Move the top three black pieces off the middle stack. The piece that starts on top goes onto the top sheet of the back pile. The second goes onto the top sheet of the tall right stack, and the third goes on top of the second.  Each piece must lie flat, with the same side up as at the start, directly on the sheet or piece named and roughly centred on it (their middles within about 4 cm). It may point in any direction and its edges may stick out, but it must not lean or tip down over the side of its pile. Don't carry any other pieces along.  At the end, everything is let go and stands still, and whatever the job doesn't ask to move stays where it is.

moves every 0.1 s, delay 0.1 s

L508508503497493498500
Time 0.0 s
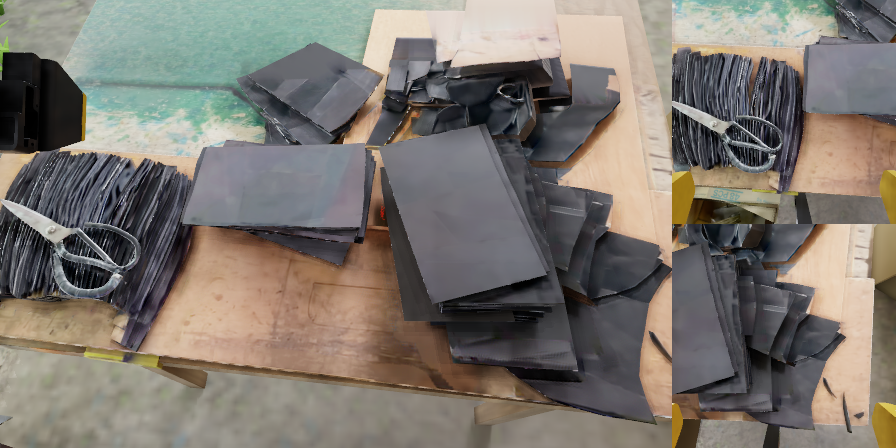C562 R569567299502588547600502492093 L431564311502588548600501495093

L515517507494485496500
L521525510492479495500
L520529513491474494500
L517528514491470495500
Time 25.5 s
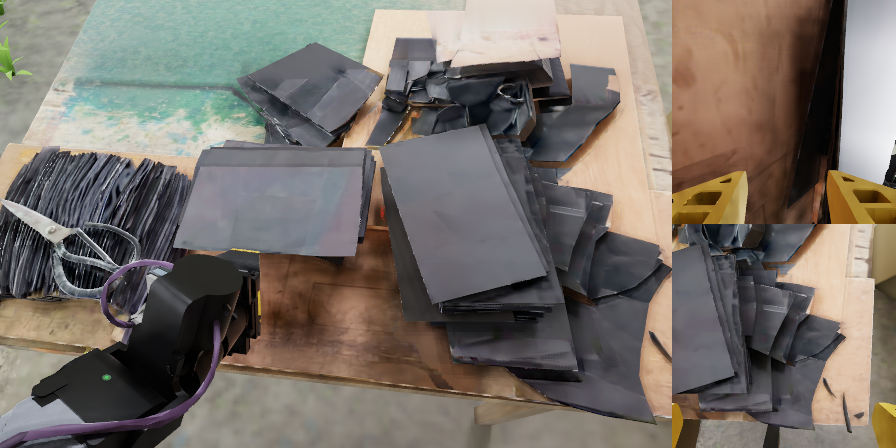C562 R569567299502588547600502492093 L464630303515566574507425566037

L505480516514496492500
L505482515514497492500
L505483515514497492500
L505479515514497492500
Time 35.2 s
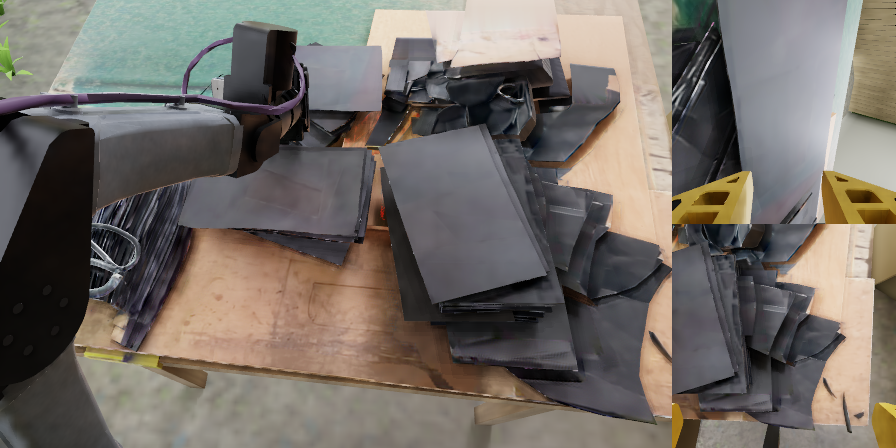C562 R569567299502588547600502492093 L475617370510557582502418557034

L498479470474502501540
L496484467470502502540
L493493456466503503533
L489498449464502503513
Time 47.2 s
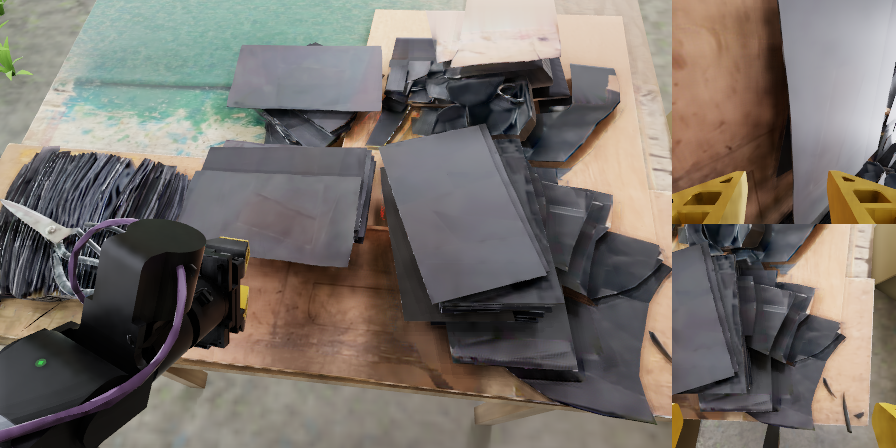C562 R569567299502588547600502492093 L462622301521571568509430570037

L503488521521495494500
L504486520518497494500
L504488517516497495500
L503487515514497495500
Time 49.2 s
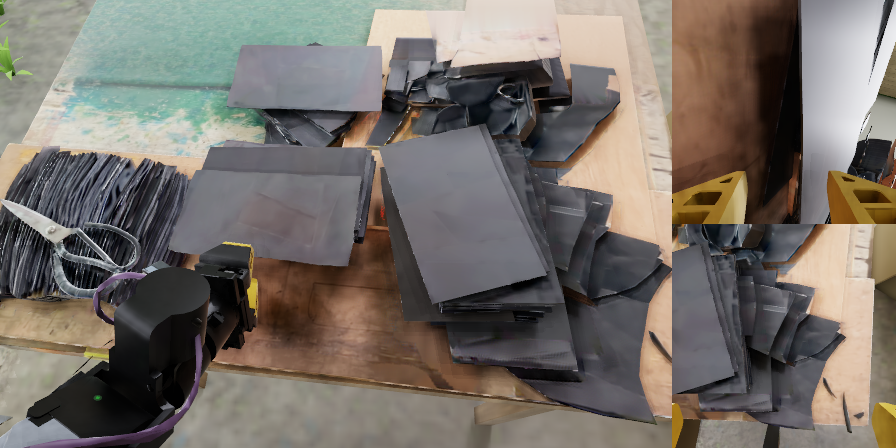C562 R569567299502588547600502492093 L462628305522553582501416554037

hold
L500503499
L500503499
L500503499
L500503499
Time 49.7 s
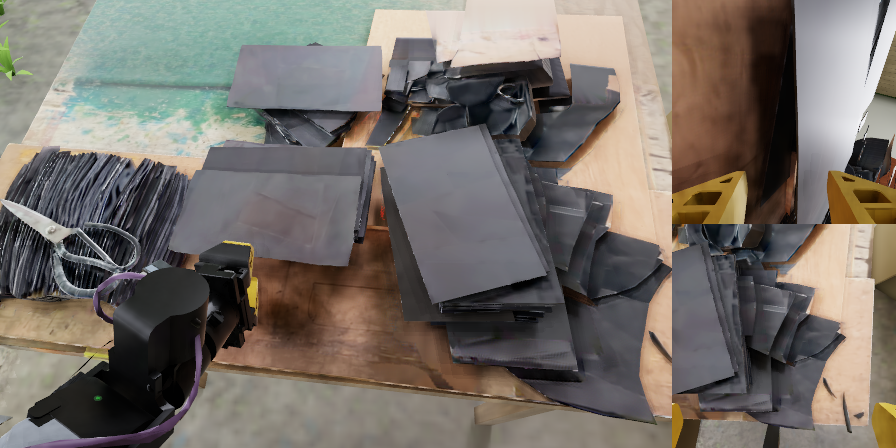C562 R569567299502588547600502492093 L463627305522553582501416554037

L500502499
hold
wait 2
L502500507
L503500515
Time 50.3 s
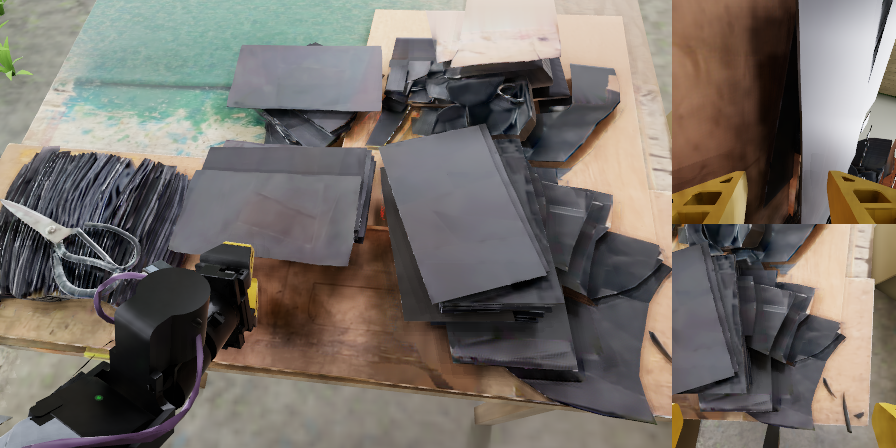C562 R569567299502588547600502492093 L462628305522553582503416554037

L505497520
L508489524502500497500
L509480523505501496500
L510477522506501495500
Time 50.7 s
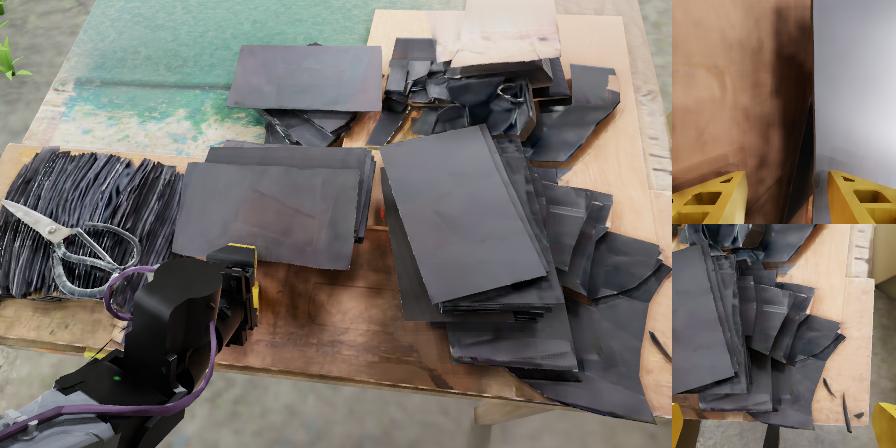C562 R569567299502588547600502492093 L462632307519559579505419559037

L508480515505501496500
L506483511503501497500
L505483509504501497492
L505481508505501496492
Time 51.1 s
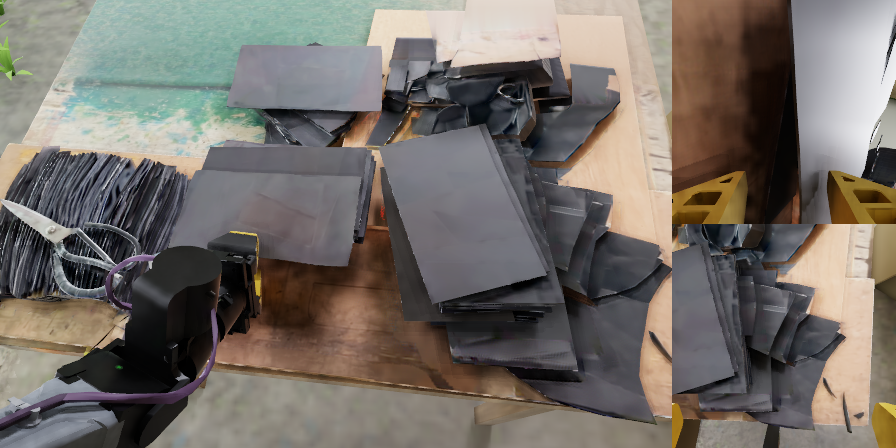C562 R569567299502588547600502492093 L463630310520557580504418557036

L504476507508501496488
L503471508512500495493
L502468509514500495488
L501468509515499496491
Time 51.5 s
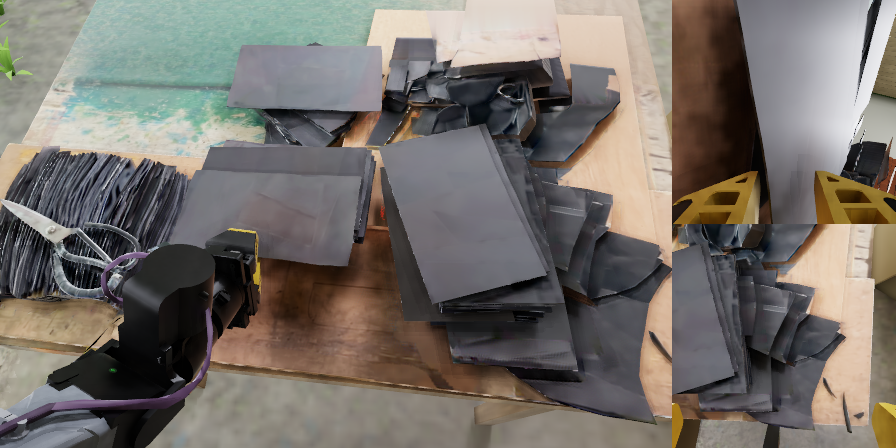C562 R569567299502588547600502492093 L464626311521551583502414552022

L500471508513499497488
L499472509512499497493
L498476508510498497489
L498481507507498498492
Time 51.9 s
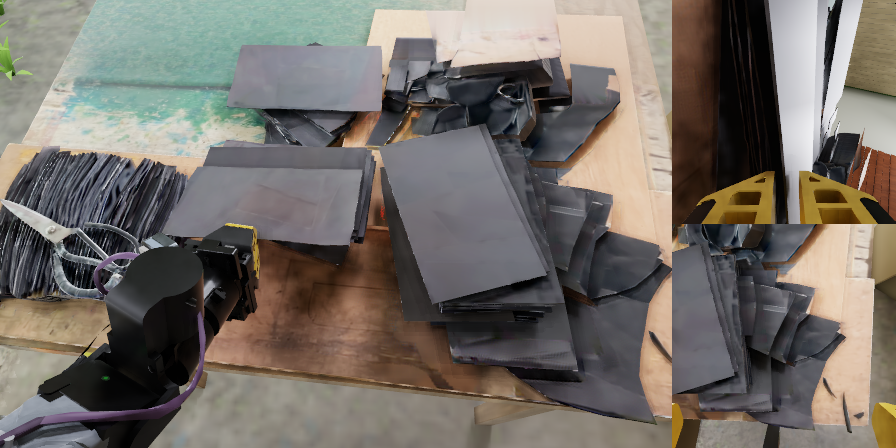C562 R569567299502588547600502492093 L464620312523542588500410543006

L494464504505499498500
L490450501
L496443501501507500500
L506450501500514501500
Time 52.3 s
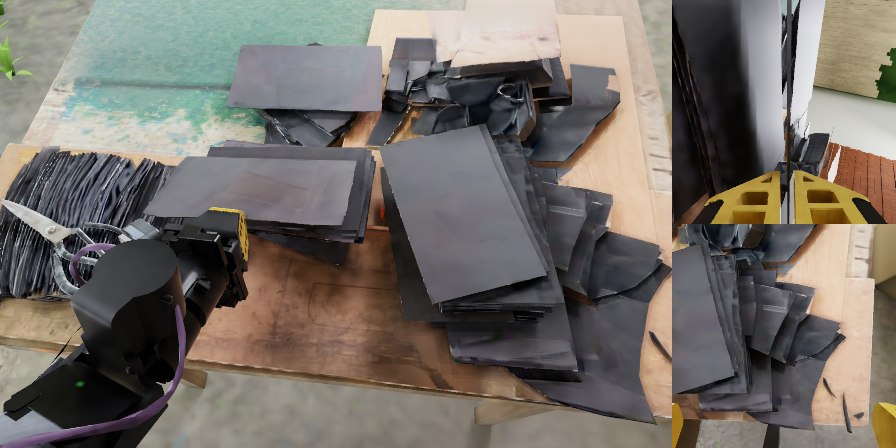C562 R569567299502588547600502492093 L461608314521533592496406534002

L519470499497523502499
L527480497497528501499
L536478497500531500499
L541474498503532498499
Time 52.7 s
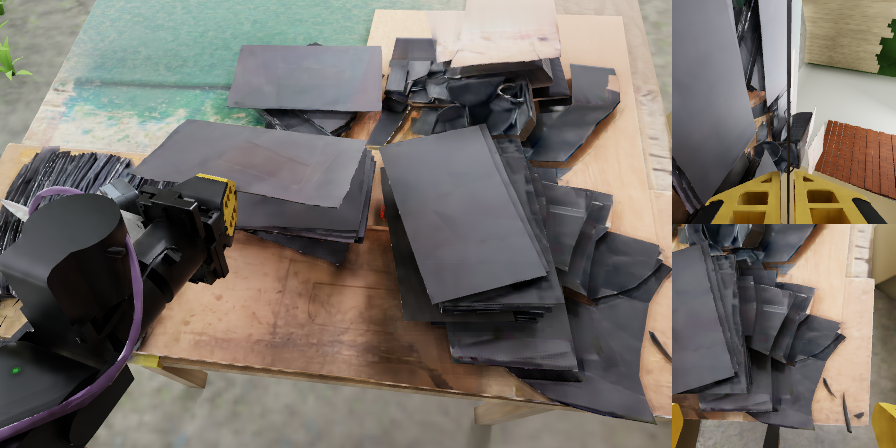C562 R569567299502588547600502492093 L463598316534533588503406535002

L545473499505532497499
L545472500506532496499
L545471501508531495499
L545467502511531494499
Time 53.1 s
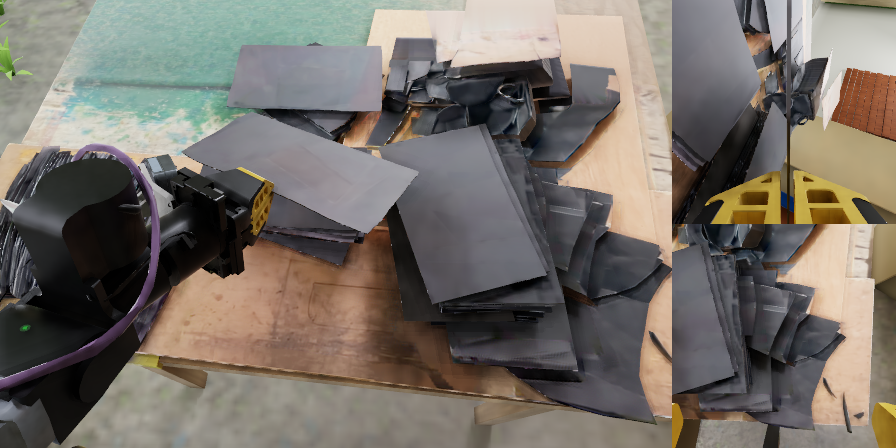C562 R569567299502588547600502492093 L474598316557537574512408537002

L546467503513531493499
L546468503514531493499
L546471502514532493499
L547473500515532492499
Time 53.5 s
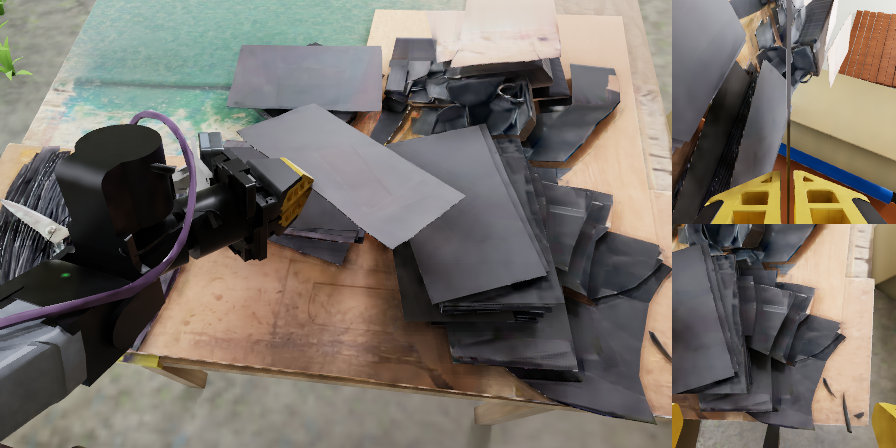C562 R569567299502588547600502492093 L485598318575534557518407532002

L546475499515532492499
L545478497514532492499
L543481497514532492499
L541484496514532492499
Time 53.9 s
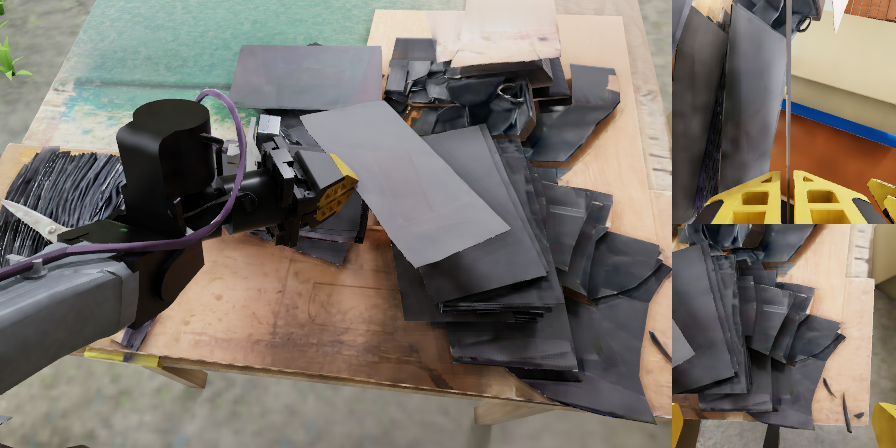C562 R569567299502588547600502492093 L498600319589528537521405522002

L537490495512527493499
L532492494510521493499
L527492494509516494499
L523490497508512494499
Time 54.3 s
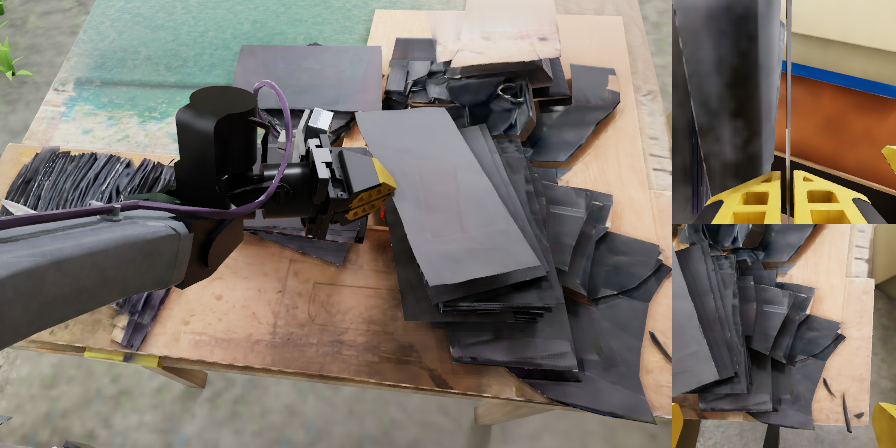C562 R569567299502588547600502492093 L508603319595524518522403513002

L519489500508510494499
L515486501507508495499
L510488501506506495499
L508489501506506496499
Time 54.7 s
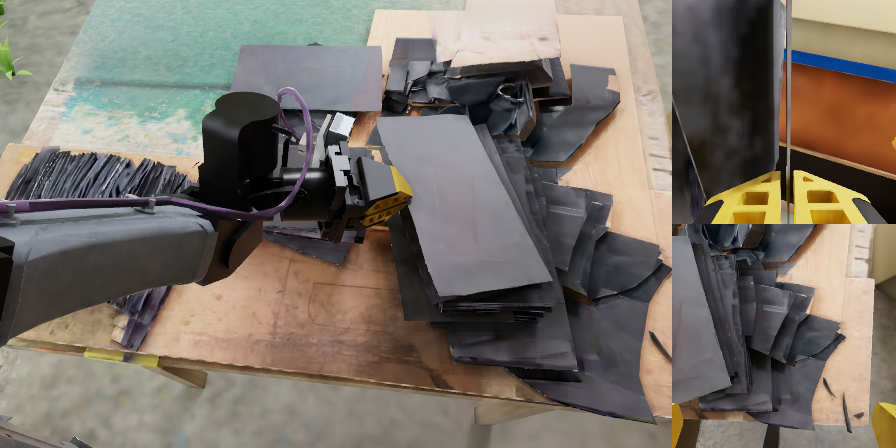C562 R569567299502588547600502492093 L512605318597522513521403509002

L506493501505505496499
L506497500504505496499
L506497499503505496499
L505497498503505497499
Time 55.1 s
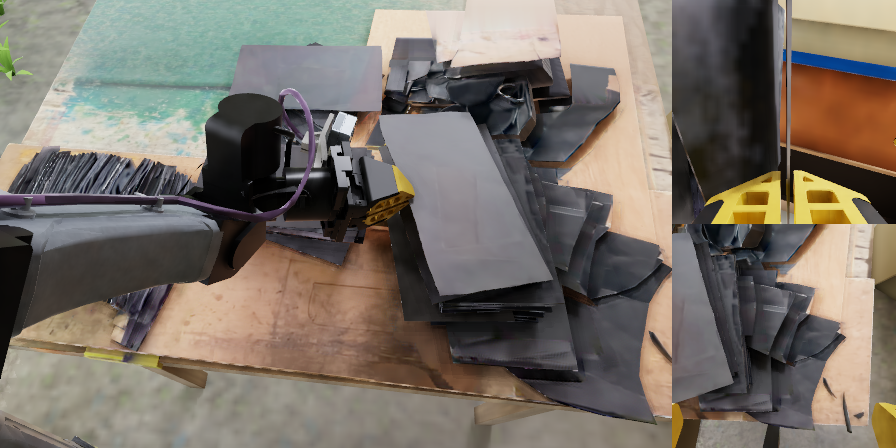C562 R569567299502588547600502492093 L512606319597521513520402507002

L504495497502505497499
L504494496502505497499
L504494496501505497499
L504495496501505497499
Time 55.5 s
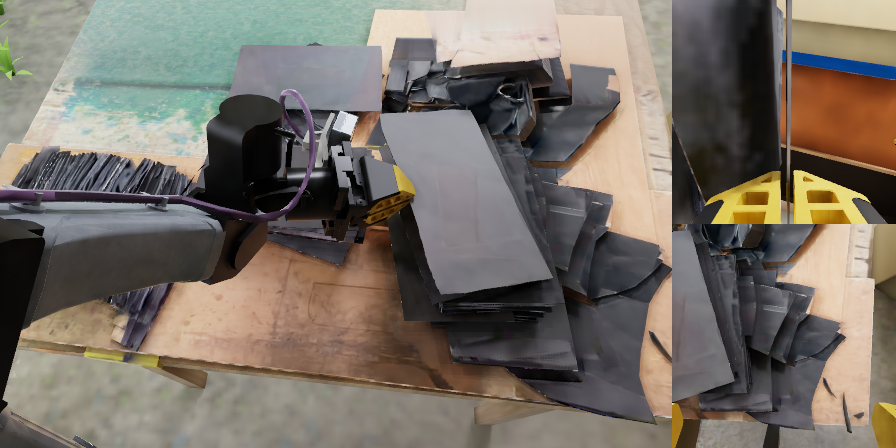C562 R569567299502588547600502492093 L513606319597520514520402505002

L504496496501505498499
L503496496500504498499
L503495498501503498499
L502495500
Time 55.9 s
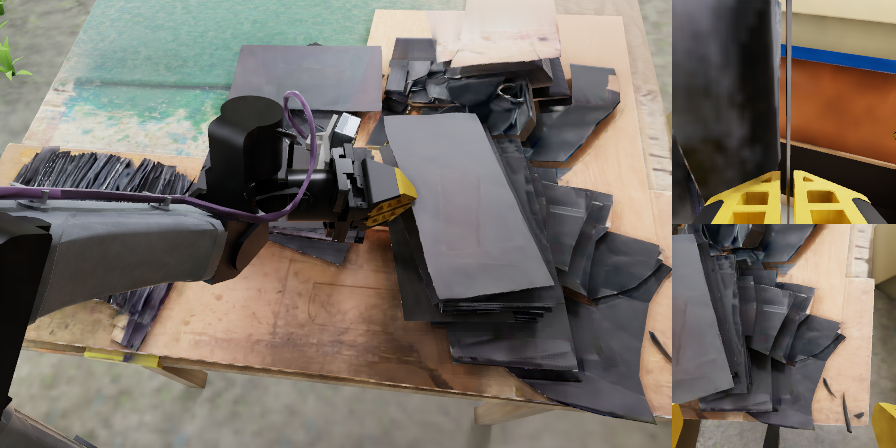C562 R569567299502588547600502492093 L513606318598519510519402505002

L502496501
L501497502
L501497502
L500498502
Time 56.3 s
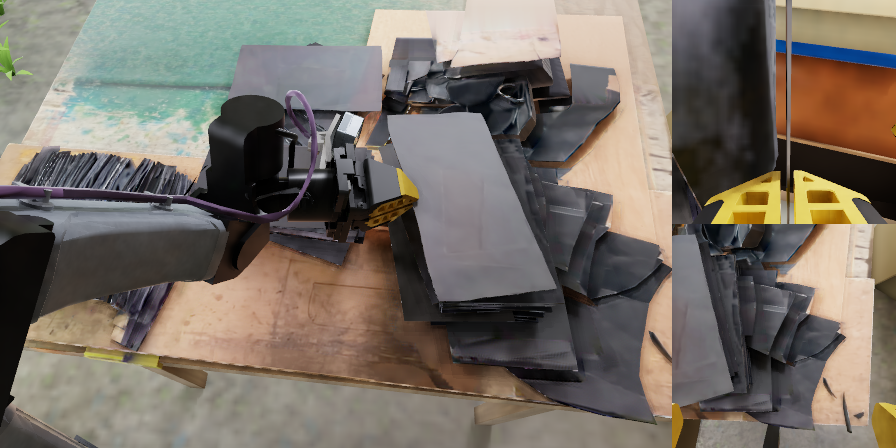C562 R569567299502588547600502492093 L514605318598518509518402504002

L500499502
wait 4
L500505501
L500510501
L500513501
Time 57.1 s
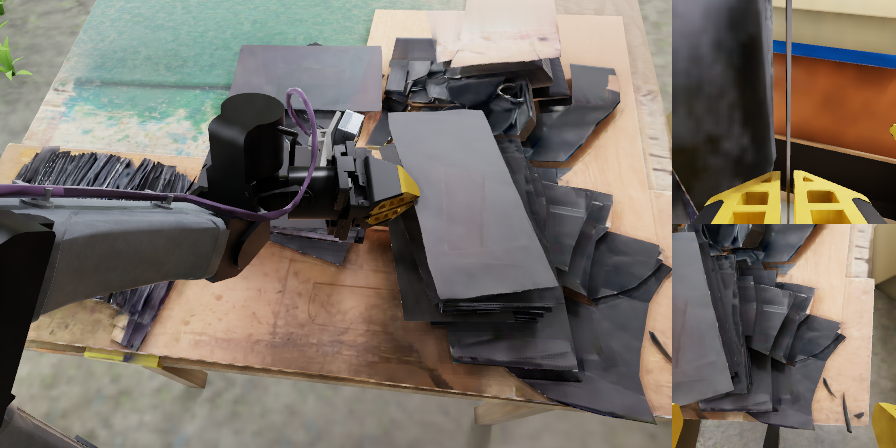C562 R569567299502588547600502492093 L514605318598517509517402503002

L499513500
L499506499500499502514
L499501498499499503511
L499502498499499508518
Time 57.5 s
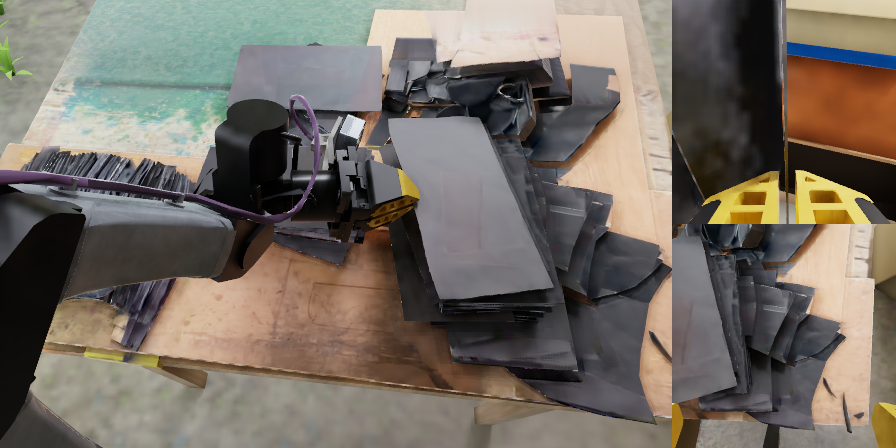C562 R569567299502588547600502492093 L514608319598518509517402504009

L499503498498499512509
L500503498499499515513
L498504497499499517509
L497507496498498517507
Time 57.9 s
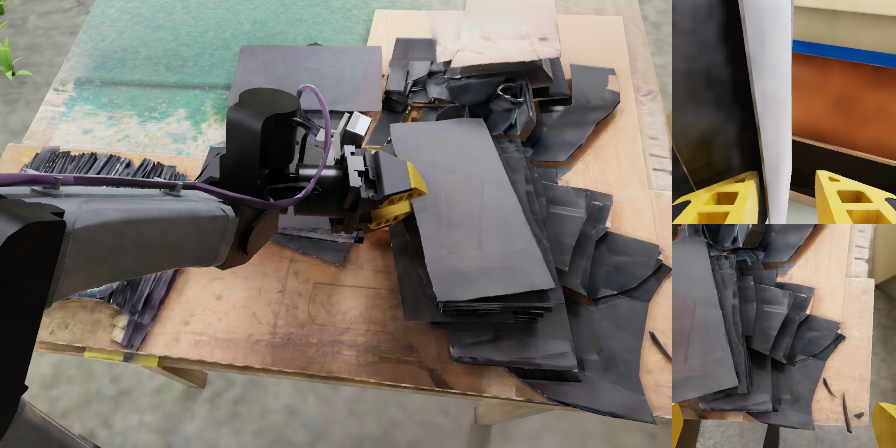C562 R569567299502588547600502492093 L516608320597525508525403505027

L495511495497498516500
L488511493497498514500
L481509492498498511500
L476503492499499508500
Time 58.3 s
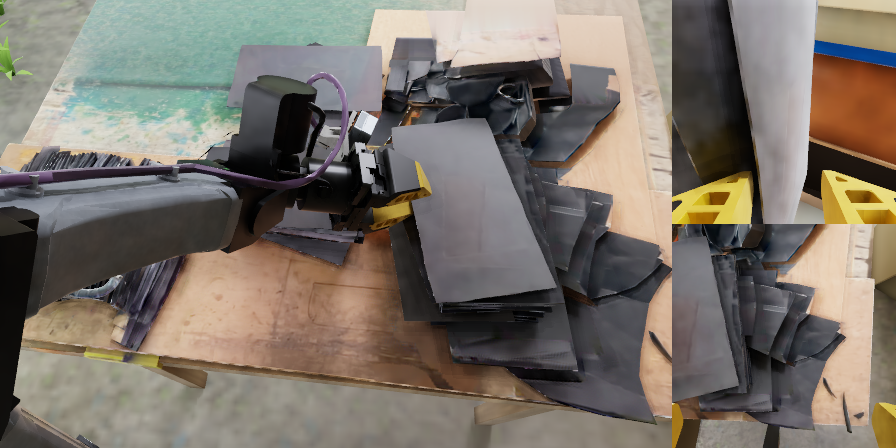C562 R569567299502588547600502492093 L516611319593536507536407507031

L473497492501499506500
L469488493500499504500
L469480490500499503500
L474476489494496506514
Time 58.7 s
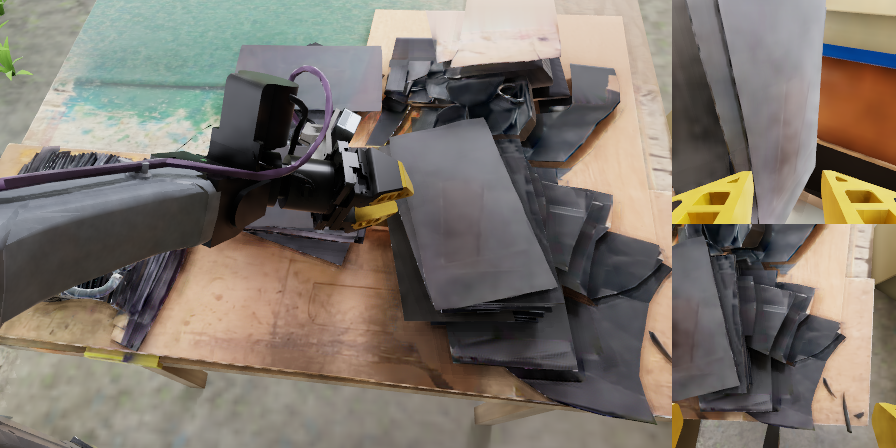C562 R569567299502588547600502492093 L510609320591540510539408506031

L479474489489492510514
L479477493485488513540
L474483497482484515540
L468495499479481517533
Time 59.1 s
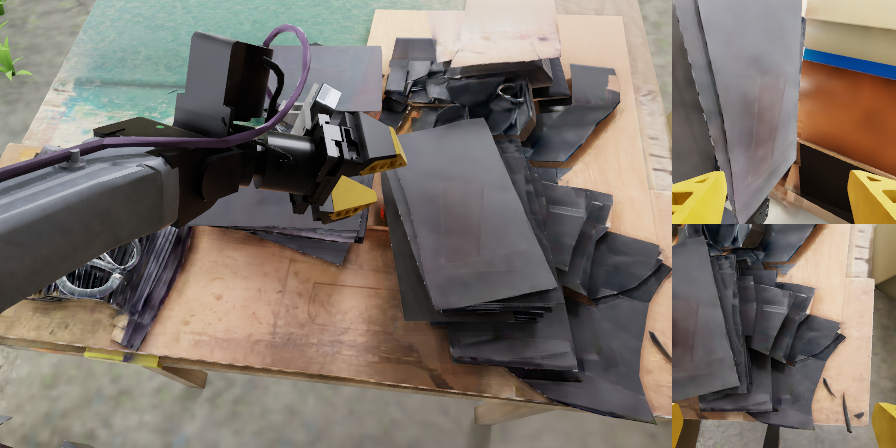C562 R569567299502588547600502492093 L506599320589544513543410512070

L464502501478480518513
L461507502477479519505
L461508502478479518500
L461512502478479518500
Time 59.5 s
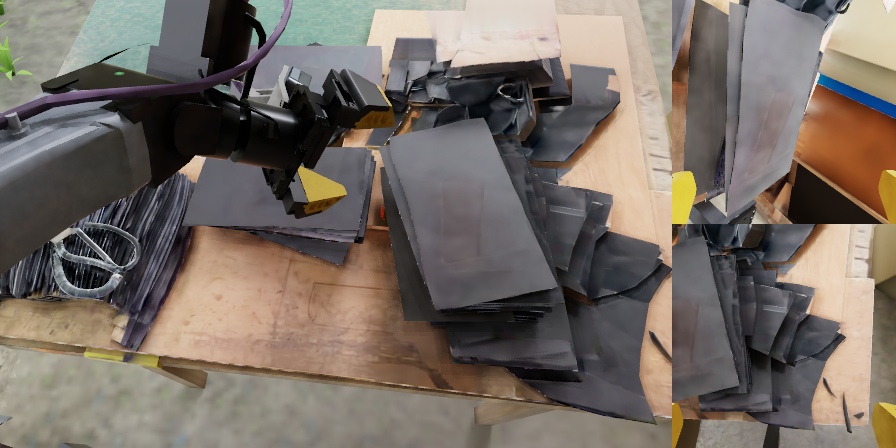C562 R569567299502588547600502492093 L499595324580557520550419532092

L461518502477479519500
L462523502476480519500
L462527502475480519500
L461528501475479519500
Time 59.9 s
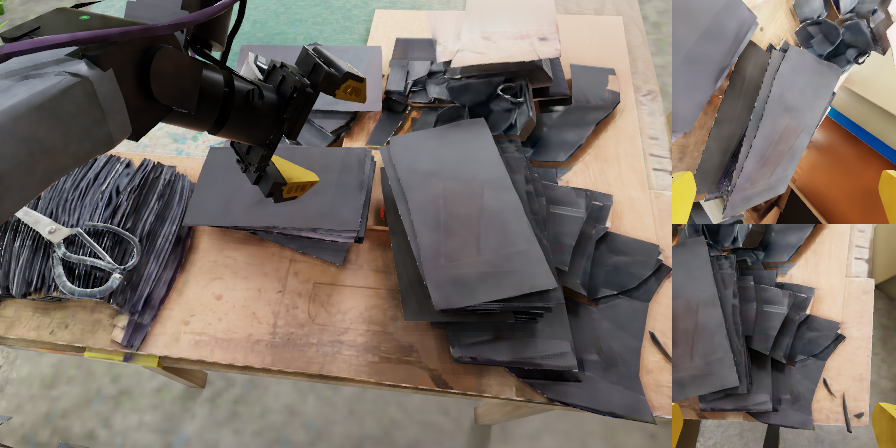C562 R569567299502588547600502492093 L491595329568569525551431551092

L461527500475479519500
L461526500476479519500
L461526499476480519500
L461527497475480519500
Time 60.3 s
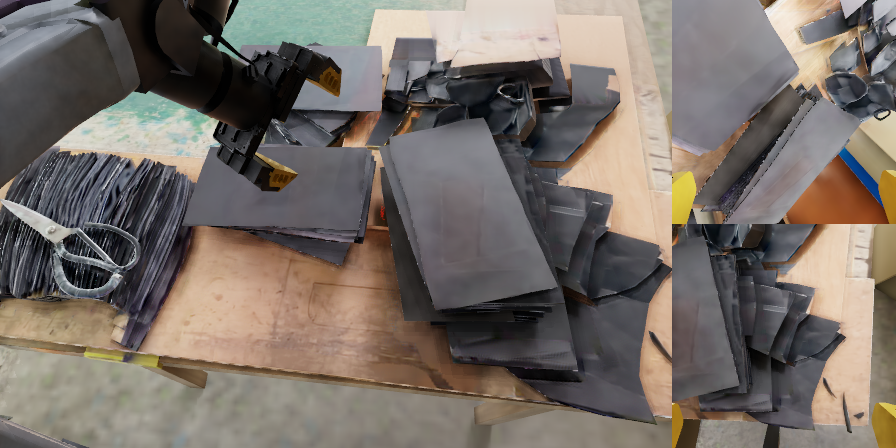C562 R569567299502588547600502492093 L484599335554580524548447569092

L462527496475479519500
L462528494475479519500
L462528492475479519500
L462528492475479519500
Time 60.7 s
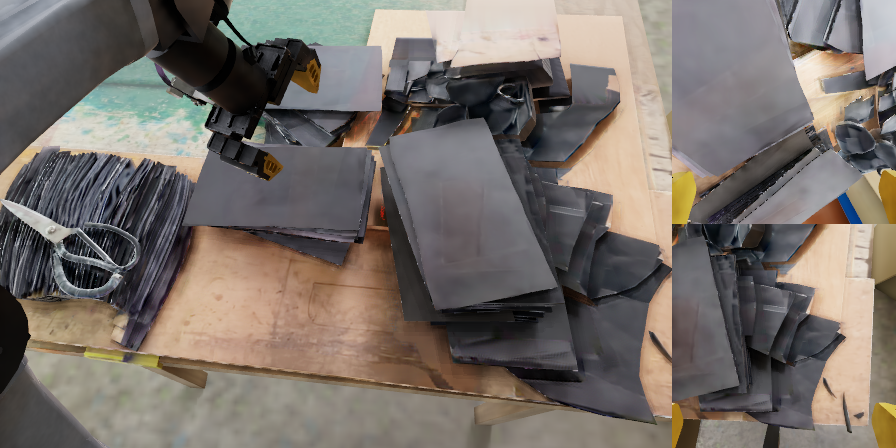C562 R569567299502588547600502492093 L478604341541589520540463584092

L462528491474479520500
L463528490474480520500
L463529488474480520500
L466530486476483518500
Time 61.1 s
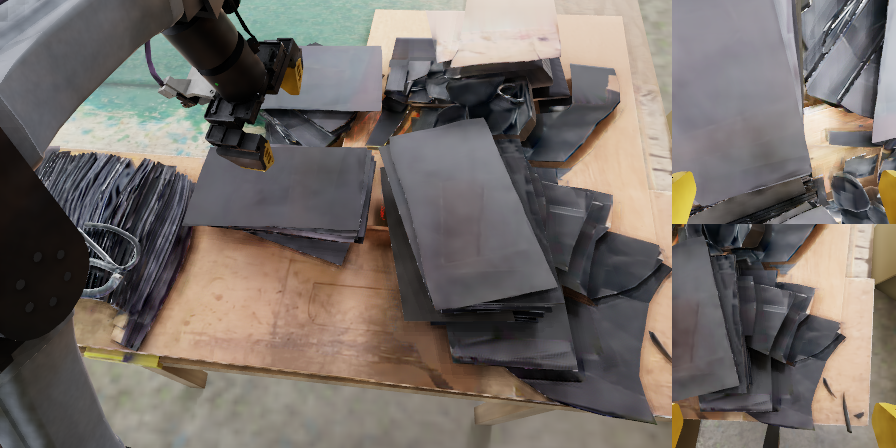C562 R569567299502588547600502492093 L473610347527595513528480594092

L468528483478486516500
L472525481481489513500
L474521481483491512500
L477516480485493510500
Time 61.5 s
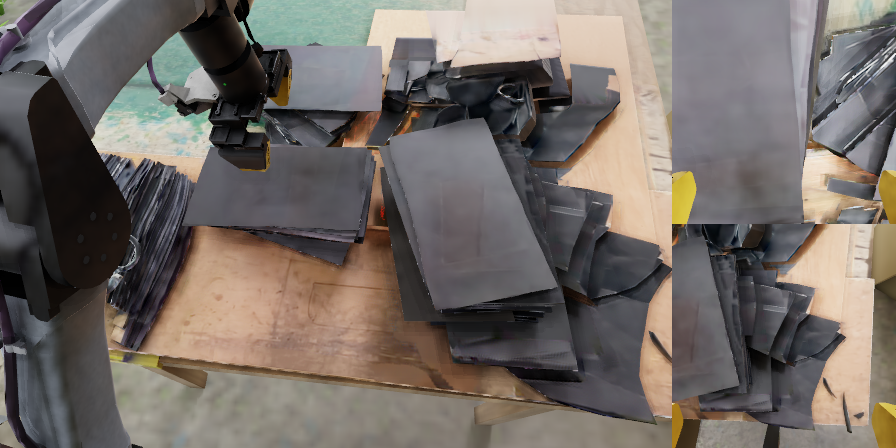C562 R569567299502588547600502492093 L469617350518598505517492598092

L479514479487495509500
L481514477487497508500
L482516476488498508500
L482519476488498508500
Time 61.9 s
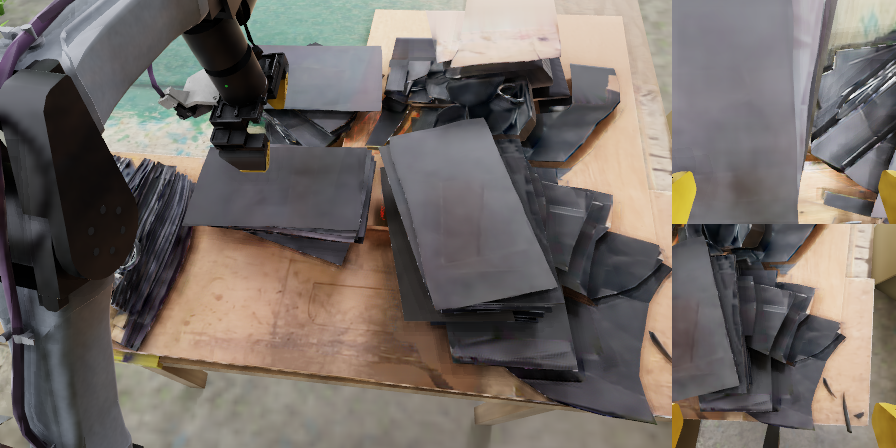C562 R569567299502588547600502492093 L468619350517599504514493599092

L482522476488498508500
L483520478489498507500
L483516480490498507500
L484513481490498507500
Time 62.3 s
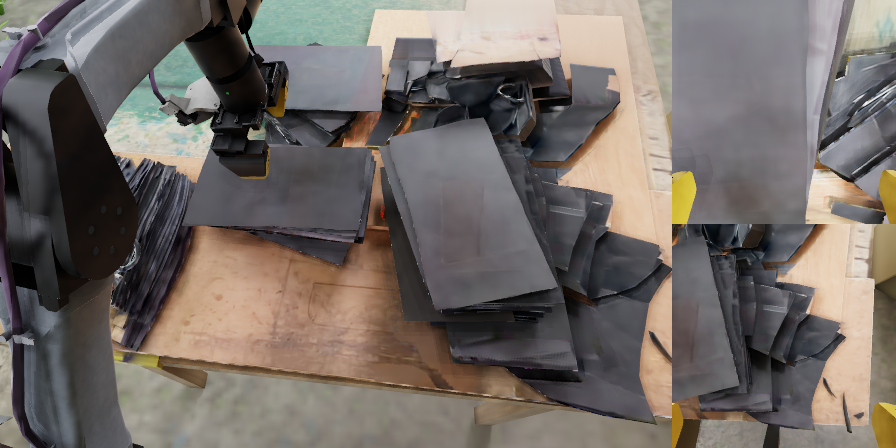C562 R569567299502588547600502492093 L467621349516599502514496599092

L484513481490498507500
L484513480490498507500
L483512480490498507500
L485511481490498506500
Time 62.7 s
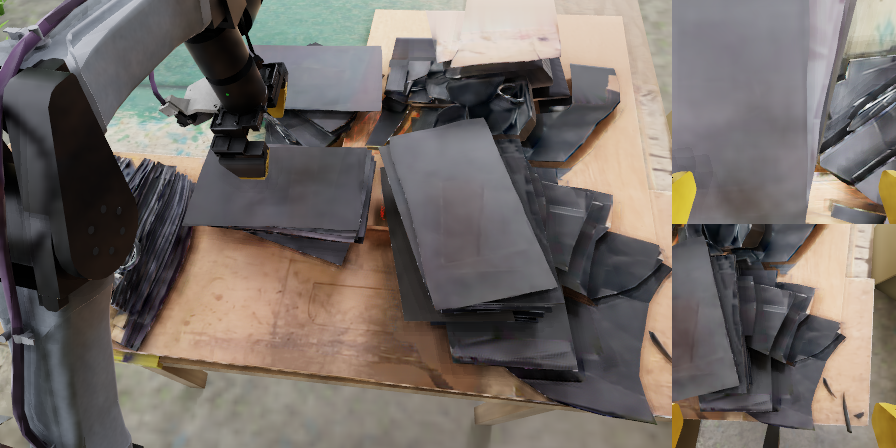C562 R569567299502588547600502492093 L466622349515599502514496599092

L489507484492499505500
L493505486493500503500
L497503488494500502500
L499501492496500501500
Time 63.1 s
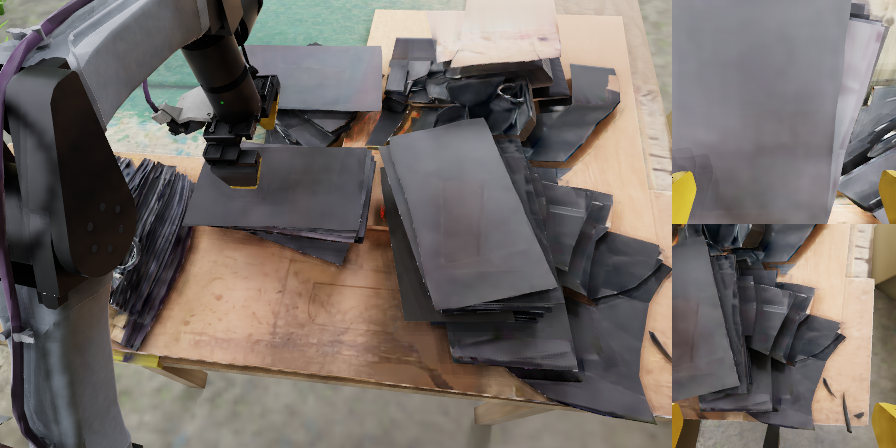C562 R569567299502588547600502492093 L463624346510599496513502599092

L500500496
hold
L502499501
L502499502
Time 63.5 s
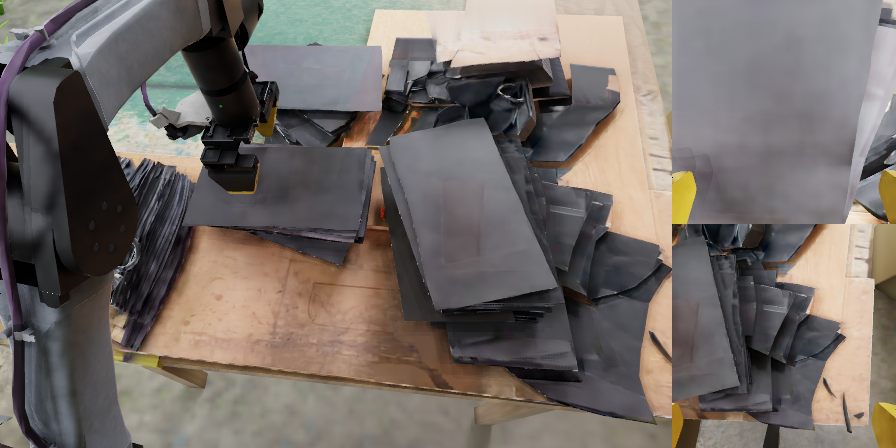C562 R569567299502588547600502492093 L463625344509599493512506599092

L502499502
L502498502
L502498502
L501498502
L501498502
L501498502
L501498502
L501498502
L501498502
L501498502
L500498502
L500499502
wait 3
L500502499
L499504497499500500500
L498506496
L498507494497500500500
L498509491496501500500
L498510491496501500500
L498510491496501500500
L498509492497500500500
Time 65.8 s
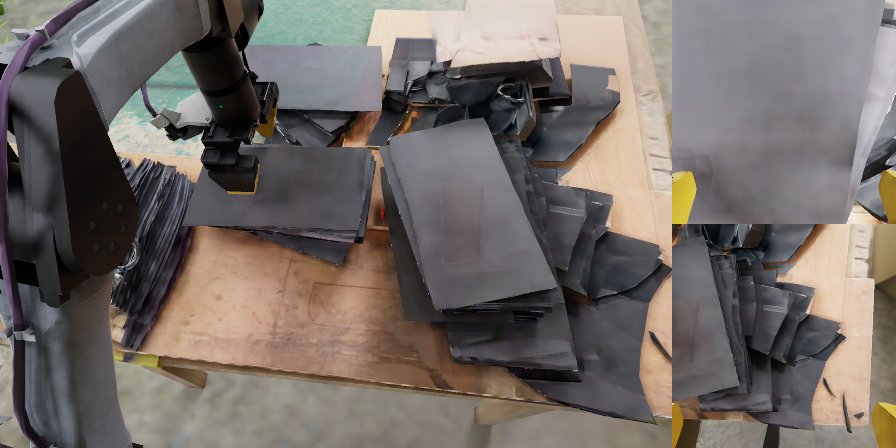C562 R569567299502588547600502492093 L463625344509599493512506599092

L498508493
L498507494
L499504497
hold
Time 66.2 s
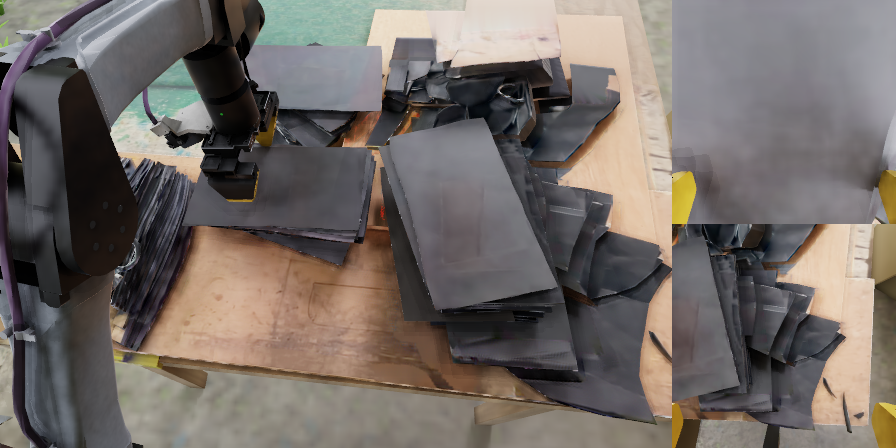C562 R569567299502588547600502492093 L462627342509599489512510599092

hold
hold
hold
hold
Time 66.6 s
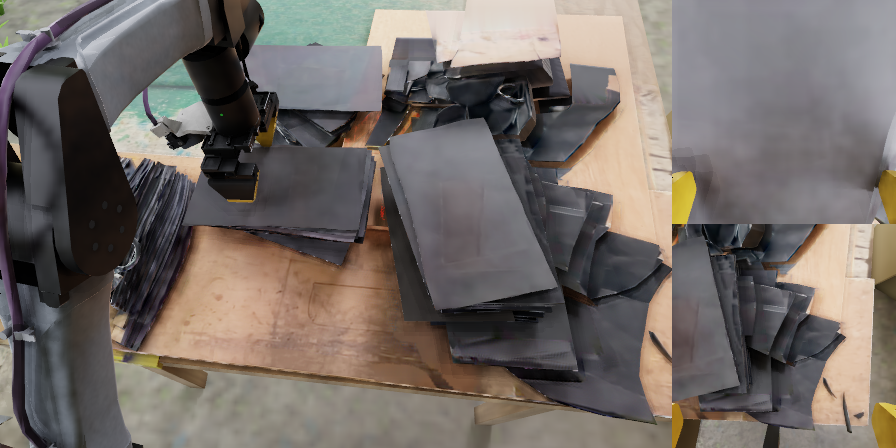C562 R569567299502588547600502492093 L462627342509599490512509599092

hold
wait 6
L500500500500501500460
L500500500500501500460
L500500498499501500460
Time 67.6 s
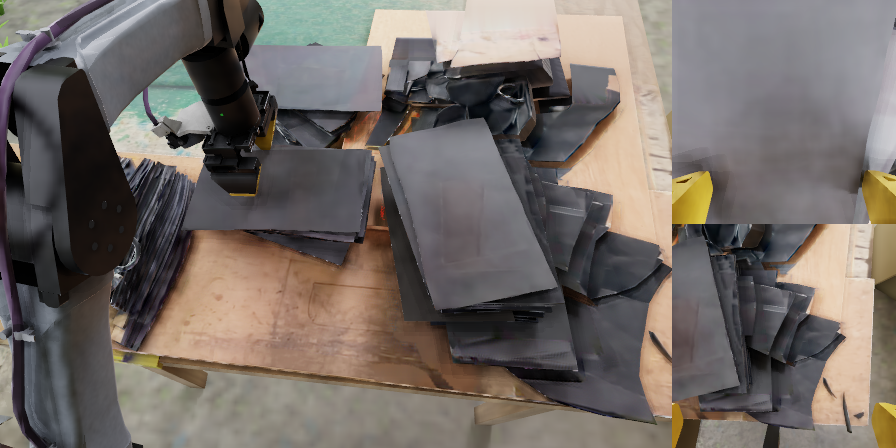C562 R569567299502588547600502492093 L462627343509599490512509599064

L500499499499501500460
L500499499499500500467
L500499499499500500487
L500499498
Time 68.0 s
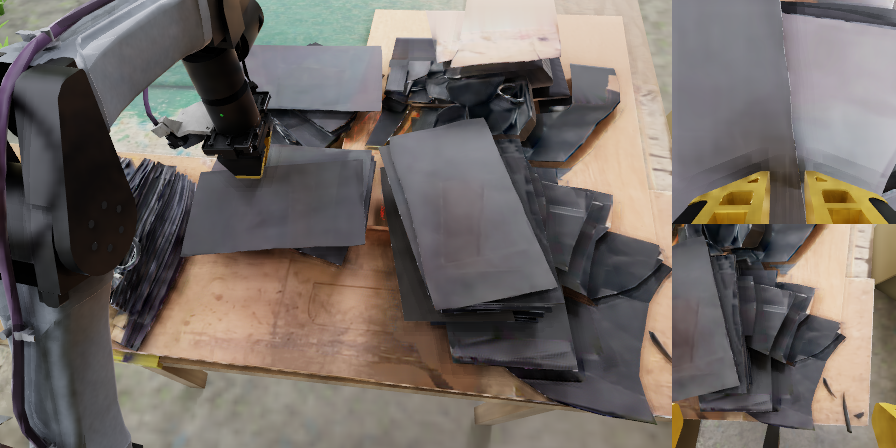C562 R569567299502588547600502492093 L462628343509599490512508599013

hold
hold
hold
hold
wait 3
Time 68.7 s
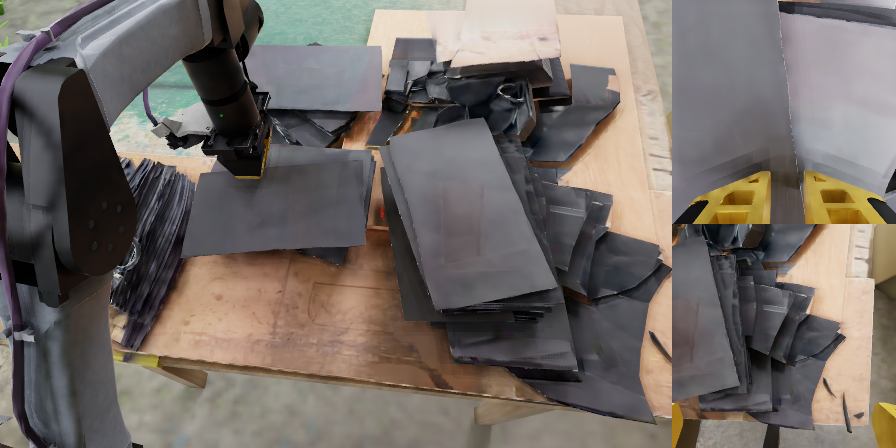C562 R569567299502588547600502492093 L462627342509599490512509599013

hold
hold
hold
hold
L500489503501500500519
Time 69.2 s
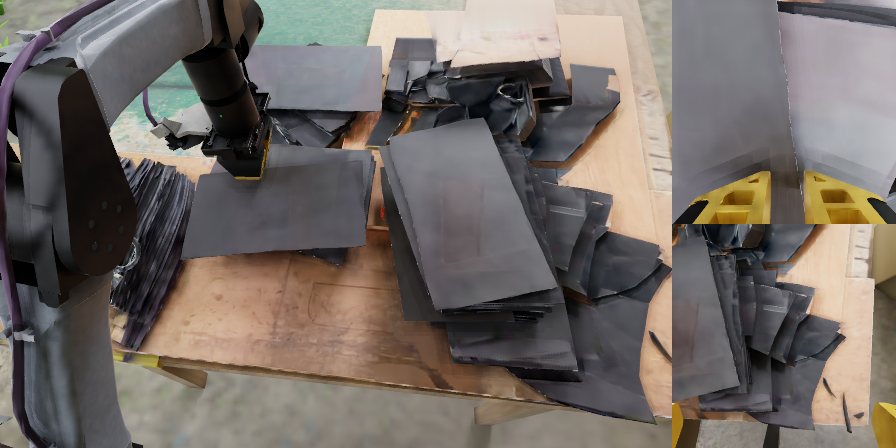C562 R569567299502588547600502492093 L462627342509599489512510599013

L500478505501500500520
L501468501507499499517
L502465493512499499507
L502468481517498498500
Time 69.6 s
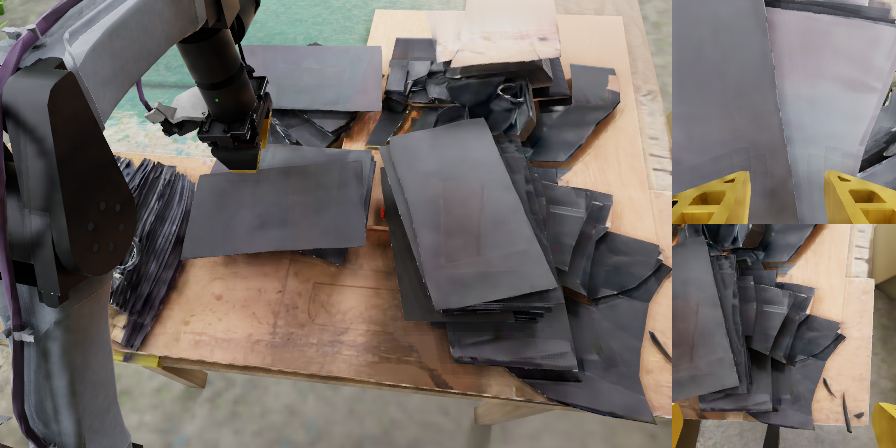C562 R569567299502588547600502492093 L462622342509599491512508599036

L505462483526497497500
L507463490534496496500
L511469495537496496500
L512478497538496497500
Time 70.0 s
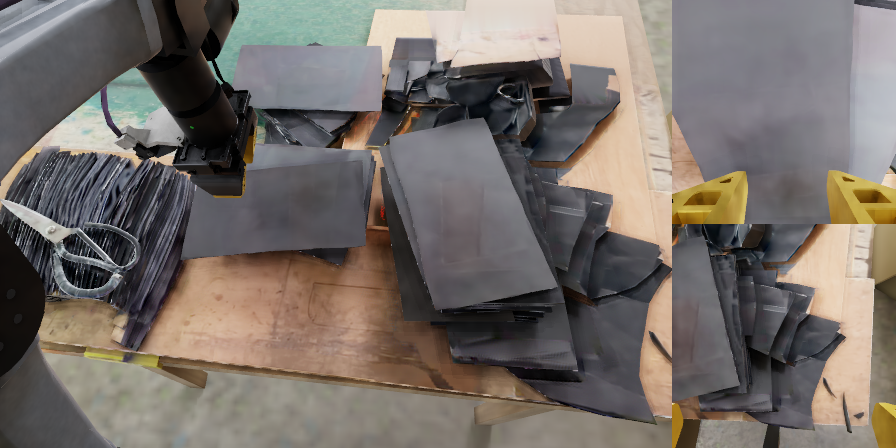C562 R569567299502588547600502492093 L461613329512599504511494599037

L511481498538495496500
L510482499539494496500
L510481500540494495500
L511482500541493495500
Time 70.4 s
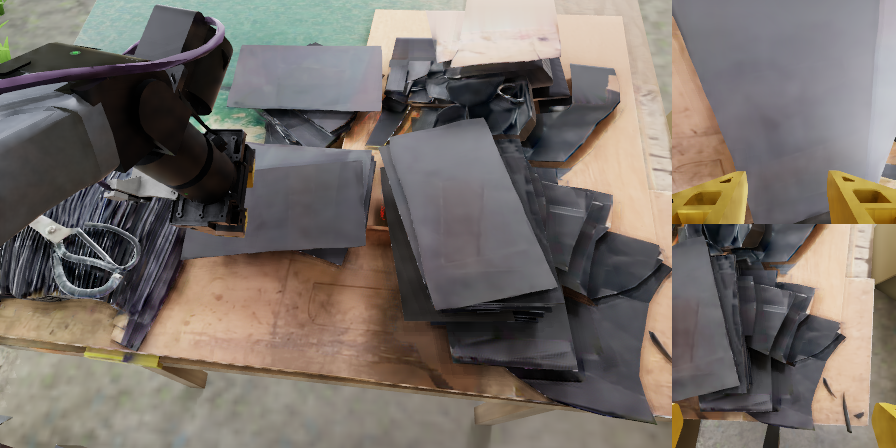C562 R569567299502588547600502492093 L463612318513595528510471595037

L511484499541493494500
L510487501541493493500
L509488502541492492500
L509492506541492492500
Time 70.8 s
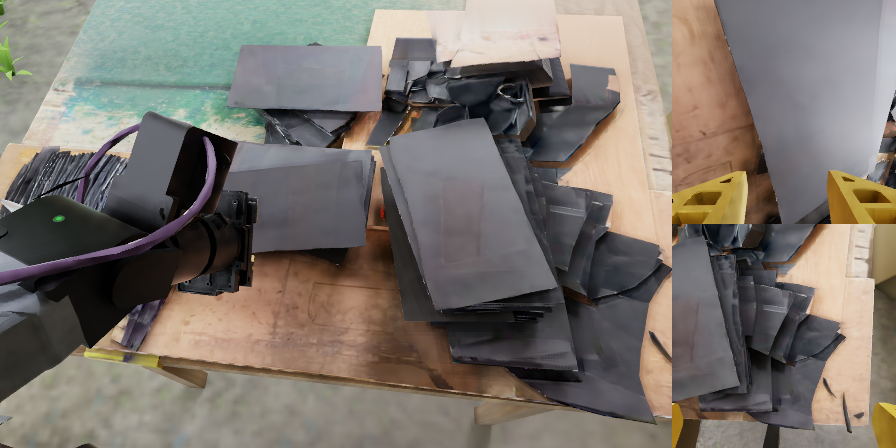C562 R569567299502588547600502492093 L465615308514584552509446584037

L510493508542491491500
L508496515535491490500
L507494520529492489500
L506488524524492489500
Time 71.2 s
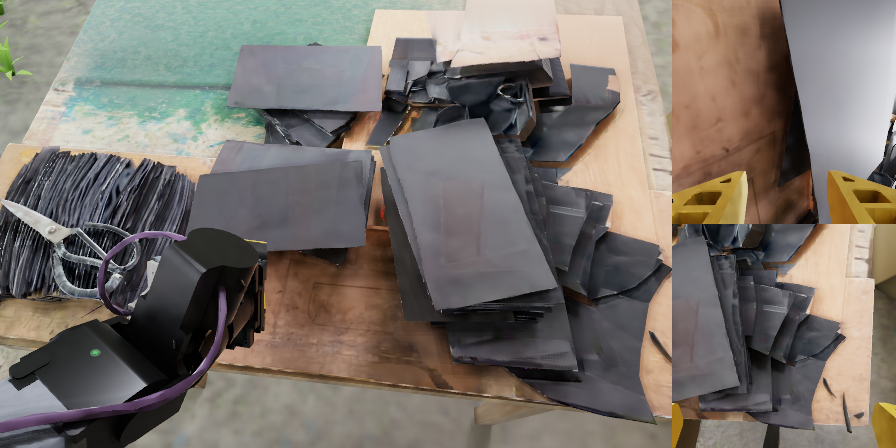C562 R569567299502588547600502492093 L466624302514571569509429570037

L507488522520494490500
L508489518517495491500
L508489515515496491500
L507488514514497491500
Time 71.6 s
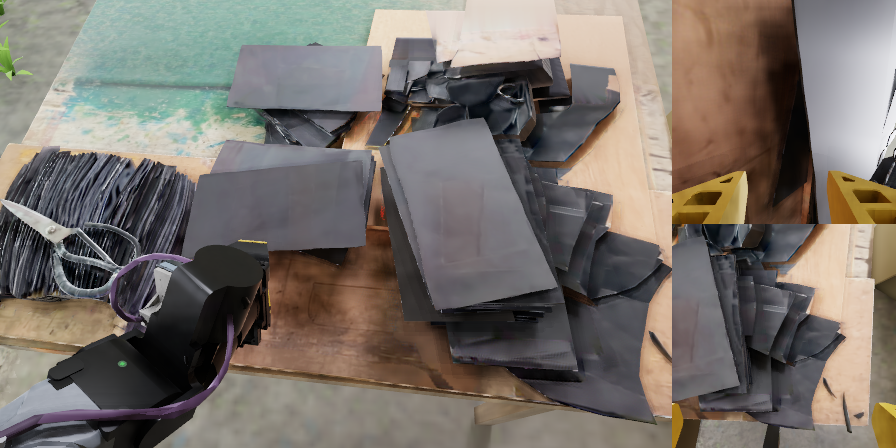C562 R569567299502588547600502492093 L466628305512565575505424565037

L506488513514497492500
L505489512513497492500
L505490511512497493500
L505490510512497493500
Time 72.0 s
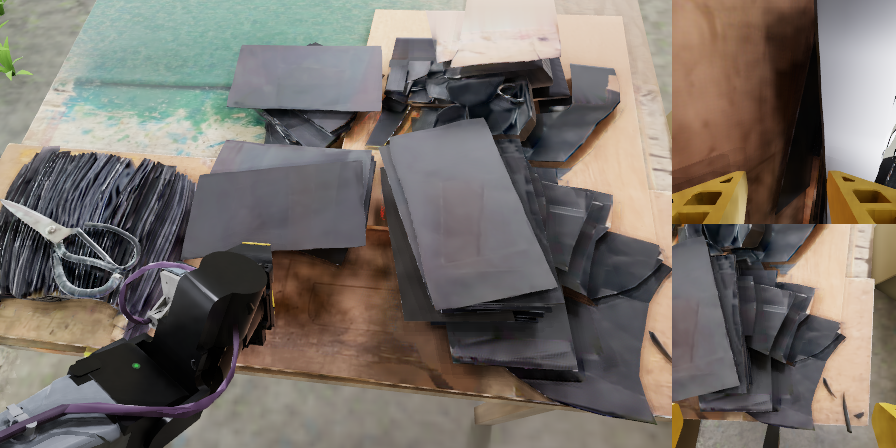C562 R569567299502588547600502492093 L467631305513564576504423564037

L505487510512497493500
L504485510512498493500
L504483509511498493500
L504482509511498493500
